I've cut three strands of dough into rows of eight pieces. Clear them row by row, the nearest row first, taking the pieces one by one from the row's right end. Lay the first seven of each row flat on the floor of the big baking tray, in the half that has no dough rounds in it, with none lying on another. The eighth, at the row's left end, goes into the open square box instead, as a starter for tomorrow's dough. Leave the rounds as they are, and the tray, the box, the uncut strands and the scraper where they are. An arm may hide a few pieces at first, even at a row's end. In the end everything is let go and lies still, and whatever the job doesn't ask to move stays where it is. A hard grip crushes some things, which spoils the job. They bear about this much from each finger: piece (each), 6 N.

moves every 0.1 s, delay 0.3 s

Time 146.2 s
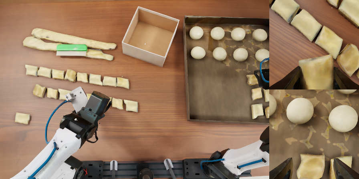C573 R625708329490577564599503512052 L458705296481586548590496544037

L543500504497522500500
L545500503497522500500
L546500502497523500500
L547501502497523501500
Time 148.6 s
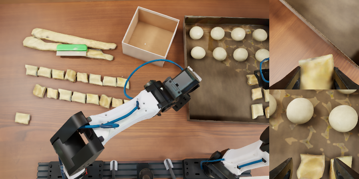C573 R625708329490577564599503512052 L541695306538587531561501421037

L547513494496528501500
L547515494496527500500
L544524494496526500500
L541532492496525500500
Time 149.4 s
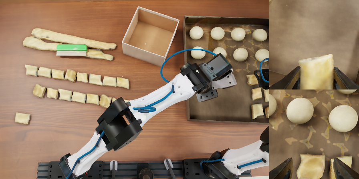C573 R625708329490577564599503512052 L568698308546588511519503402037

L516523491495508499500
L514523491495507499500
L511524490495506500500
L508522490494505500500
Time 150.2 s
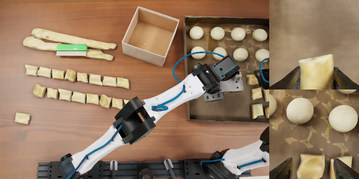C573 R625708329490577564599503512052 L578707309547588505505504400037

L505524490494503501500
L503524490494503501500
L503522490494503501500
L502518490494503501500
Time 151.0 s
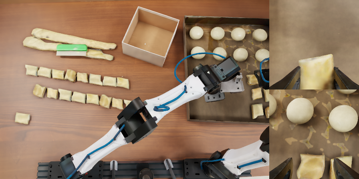C573 R625708329490577564599503512052 L579710309547588505504503400037

L500506496
L500504498
L499503500
L499503500
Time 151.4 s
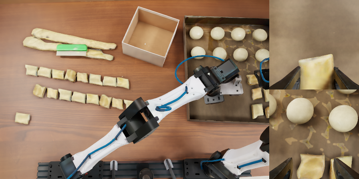C573 R625708329490577564599503512052 L580713307547588500502499400037

L499503501
L499503501
L499502501
hold
hold
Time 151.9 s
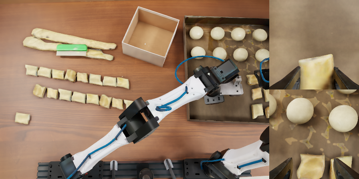C573 R625708329490577564599503512052 L580714306547588499501498400037

hold
L496508499500499501500
L494514498499499502500
L491515496499499504500
L498502500
L501499502502499498500
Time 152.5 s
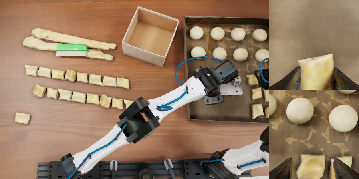C573 R625708329490577564599503512052 L579717306546589498501497400037

L501499502
L500502501
L497504500
L498500500
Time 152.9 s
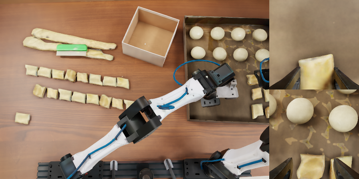C573 R625708329490577564599503512052 L578721305545589498501497400037

L500497502501499500500
L501497502
L500497502
L500497502
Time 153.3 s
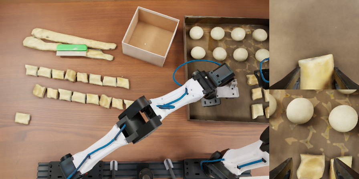C573 R625708329490577564599503512052 L579721306547588499501498400037

L500497502
L500497502
L500497502
L500497502
L500497502
L500497502
L500497502
L500497501
L501497501
L501497501
L501497501500500500509
L501497501500500500509
L502491501501500499505
L503487501501500498500
L502480500501500497500
L503471500501500496500
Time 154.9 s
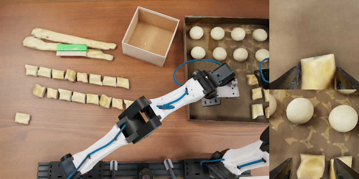C573 R625708329490577564599503512052 L579720306546589500502499400045

L503462499502500495500
L504452500503500493500
L503447501503500492500
L499449499502500493500
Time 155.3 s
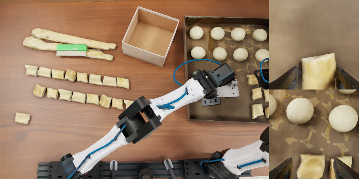C573 R625708329490577564599503512052 L579720306545589500502499400045

L493459497501498496500
L487471496499497498500
L482478496499494499500
L479480497499492498500
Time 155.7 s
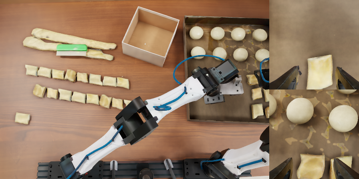C573 R625708329490577564599503512052 L580710307550587503502502400045

L473476499500489497500
L469472499500486497500
L463469499500483497500
L459470501500481496500
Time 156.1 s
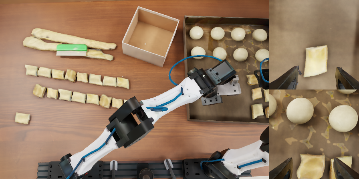C573 R625708329490577564599503512052 L575707305549587505507502400045

L454475501500479496500
L452481502500477497500
L450489501500476498500
L450494501500476498500
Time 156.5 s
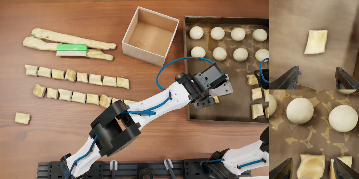C573 R625708329490577564599503512052 L565701303550586513522502402045

L462496502500482498500
L462497502500482498500
L459498501500480498500
L457498500500481498500
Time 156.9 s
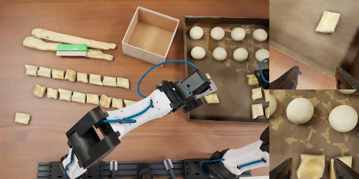C573 R625708329490577564599503512052 L551698302547585524542503409045

L456496501501479497500
L453497501502478497500
L455499501501479498500
L454499501501478498500
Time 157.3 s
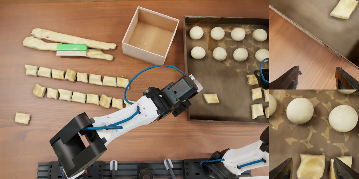C573 R625708329490577564599503512052 L540699302543584532557502418045

L453500501502478498500
L456501500502479498500
L455500501502479498500
L452502501502478498500
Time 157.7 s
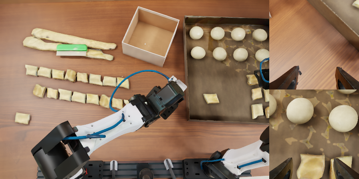C573 R625708329490577564599503512052 L528700301536584541572503430045

L454502501502479498500
L454502500502478498500
L452503499503478498500
L454503499502479498500
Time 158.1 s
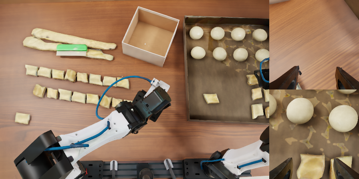C573 R625708329490577564599503512052 L515700300528583549584503446045

L452504498502479499500
L451505497502478499500
L453507496501479500500
L452507496502479500500
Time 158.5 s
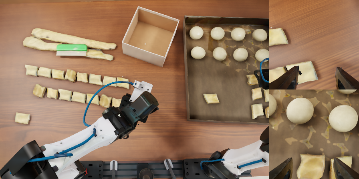C573 R625708329490577564599503512052 L503701300520581555593502463045

L450507496502478500500
L452507495502480501500
L452507496502479501500
L449507495502478501500
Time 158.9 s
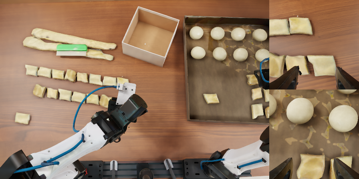C573 R625708329490577564599503512052 L490702300509580559598502483045

L452507494501480501500
L452507494502480501500
L451508493502479501500
L454509492501481502500
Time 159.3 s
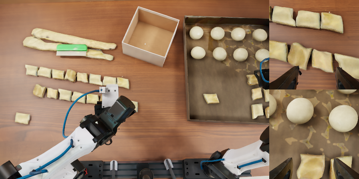C573 R625708329490577564599503512052 L477702299497579561600502503045

L453509492501480502500
L451509491501480502500
L454509490500481502500
L455509490500481502500
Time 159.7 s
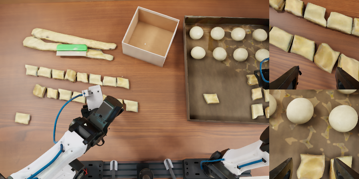C573 R625708329490577564599503512052 L464703299485578561597501523045

L453510490500481502500
L456510489500482502500
L456509489500483503517
L456509490501482503517
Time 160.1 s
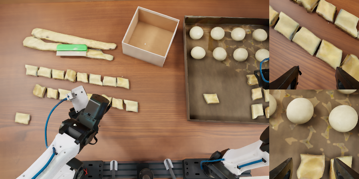C573 R625708329490577564599503512052 L449705298470577556589501546045

L459509490500484503508
L458510489499484503500
L456510488499484503500
L461511488498486503500
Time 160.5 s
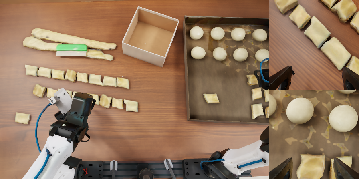C573 R625708329490577564599503512052 L437706297460576551579499562062

L462513486496486503500
L461514486496485502500
L470513487495489501500
L471513487495489501500
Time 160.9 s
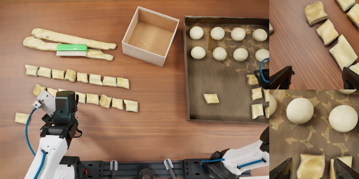C573 R625708329490577564599503512052 L423706297449574545564498577062

L467512489497487501500
L461511489498484501500
L459509489498483501500
L460506492498484501500
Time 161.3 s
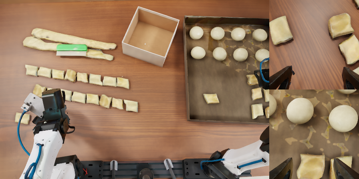C573 R625708329490577564599503512052 L411709295441573534550499587062

L462502496500486501500
L470500498500489502500
L475500498500492502500
L478500498500493502500
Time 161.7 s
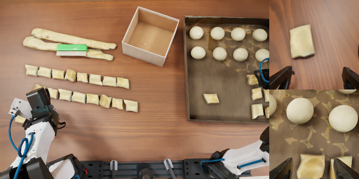C573 R625708329490577564599503512052 L398713292436574520531501595062

L480500498500494502500
L483500498499495502500
L487499499499497502500
L487498499
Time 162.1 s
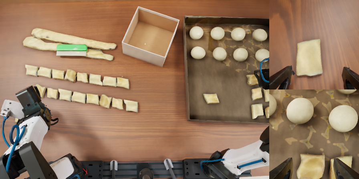C573 R625708329490577564599503512052 L391714292434573514522501598062

L487497499
L487498498499499501500
L487499499
L489500500500499501500
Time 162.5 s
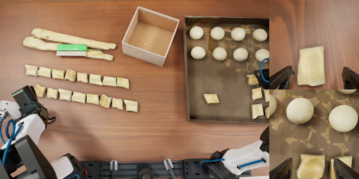C573 R625708329490577564599503512052 L387715291433573512518501598062

L493500502
L496499501
L496498501
L496498502
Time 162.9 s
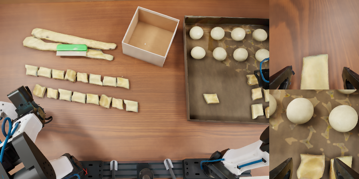C573 R625708329490577564599503512052 L384715291432573510516501599062

L496498502
L497499501
L499499500
hold
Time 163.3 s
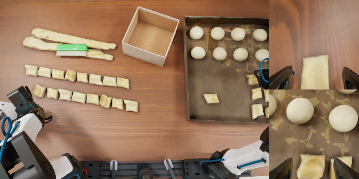C573 R625708329490577564599503512052 L384715291432572510516501599062

hold
hold
L502512496498500499500
L504524491497500498500
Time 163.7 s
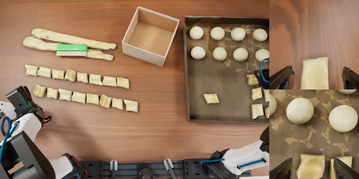C573 R625708329490577564599503512052 L383715291432572510516501599062

L505530489496500497500
L508532484495500496500
L509525486495500497495
L509519487496500497495
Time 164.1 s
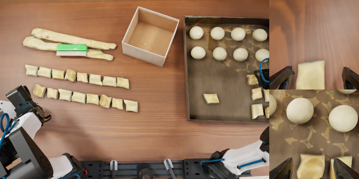C573 R625708329490577564599503512052 L382716292431571512516500599062

L506510492498500498495
L504504496499500499495
L504504496499500500495
L504504496499500500495
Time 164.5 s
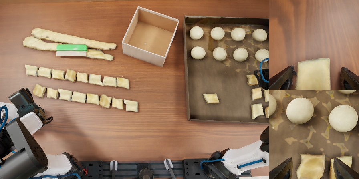C573 R625708329490577564599503512052 L382721291432572511516501599057

L504504495499500499495
L504505494498500499495
L505505494498500499495
L505505494498500499495
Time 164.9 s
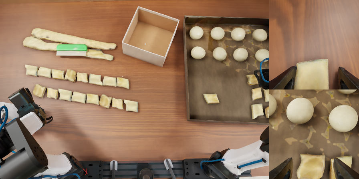C573 R625708329490577564599503512052 L382721292431572511516500599050

L504505494498500499495
L503504495499500499495
L502502496499500500495
L502502498499500500495
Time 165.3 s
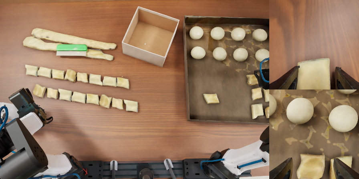C573 R625708329490577564599503512052 L382721291431572511516500599042

L502501498
L501501497
L501501498
L501501498
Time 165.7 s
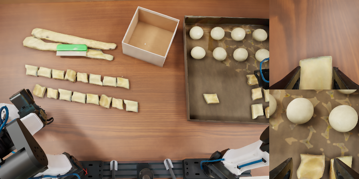C573 R625708329490577564599503512052 L383722291432572511516501599037

L500494498501500501500
L500487499502500502500
L499476500504500503500
L496466504507500505500
L494470507508500505500
L495480507506500504500
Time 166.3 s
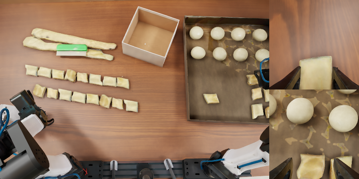C573 R625708329490577564599503512052 L384721289432573510516502599036

L497491505503500502500
L497492505
L497492504
L496492505
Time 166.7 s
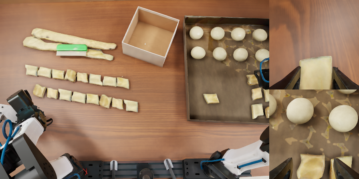C573 R625708329490577564599503512052 L383715290430570514516497599036

L496492505
L497493504
L497494504
L497495504
L498497504
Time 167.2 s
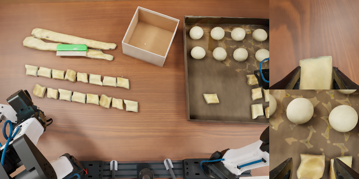C573 R625708329490577564599503512052 L383714290430570514516497599036

L498497504
L497497503
L498497503
L499498502
hold
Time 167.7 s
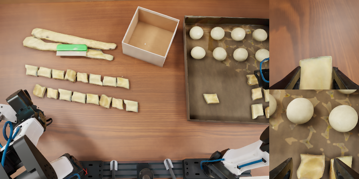C573 R625708329490577564599503512052 L383714290429569514516496599036

hold
hold
L506497504
L511493509
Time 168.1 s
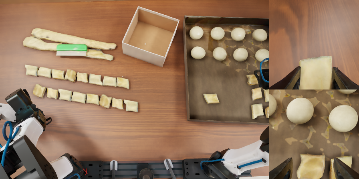C573 R625708329490577564599503512052 L383713291429569515516496599036

L519487517501501501500
L523482522503501502500
L526482525503502502500
L527483525504502502500
L527485525504503502500
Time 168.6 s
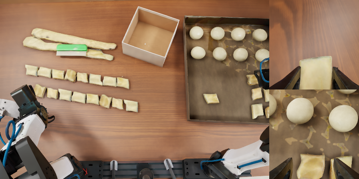C573 R625708329490577564599503512052 L388712294431571515520499598036

L528486525503503502500
L528486525503504502500
L529488525503505501500
L529491523501506501500
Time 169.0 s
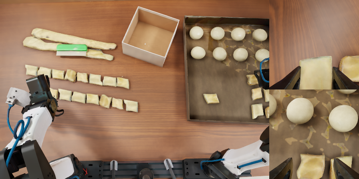C573 R625708329490577564599503512052 L398707302432570520527499596036

L530494523500507500500
L530494524499507501500
L530494524499508501500
L530494524499509501500
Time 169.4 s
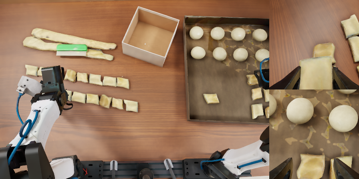C573 R625708329490577564599503512052 L409702311434569528536497593036

L530494524499509501500
L531494524499510501500
L531494524498510501500
L531495524498511501500
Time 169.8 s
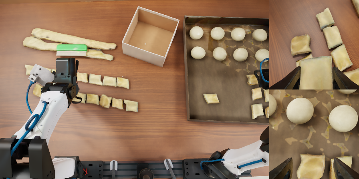C573 R625708329490577564599503512052 L419699320438570536547497588036

L532496525498512501500
L533497524497513501500
L534497524496514501500
L534498524495514501500
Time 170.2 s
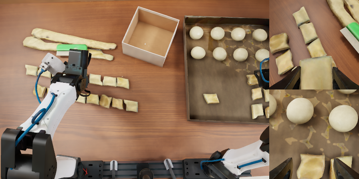C573 R625708329490577564599503512052 L430695328442569544557496582036

L535498524495515500500
L536499524495515500500
L537500524495516500500
L538501524495515501500
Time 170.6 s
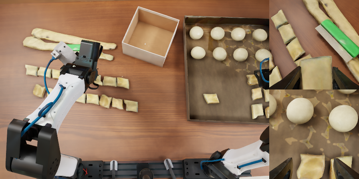C573 R625708329490577564599503512052 L440691337448569551567496574036

L539502523495515501500
L540502521495515501500
L540502520496514501500
L541502519496513501500
